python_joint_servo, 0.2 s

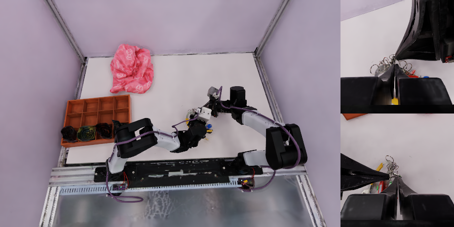R joints 8 77 32 7 -55 -32, 283 -132 107, 32 88 -34, 94 -34 0, 3. L joints -74 114 56 45 -54 -4, 259 -112 103, 93 -33 -14, -35 -93 -12, 2. Camera -177 47 947, 47 -2 -89, -5 -100 0
right.servo_j([0.148, 1.339, 0.561, 0.117, -0.965, -0.564])
right.gripper.move(0.003)
left.servo_j([-1.292, 1.995, 0.975, 0.781, -0.938, -0.070])
left.gripper.move(0.002)

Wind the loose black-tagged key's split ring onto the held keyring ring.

right.gripper.move(0.000)
left.servo_j([-1.292, 1.998, 0.979, 0.767, -0.955, -0.078])
left.gripper.move(0.000)
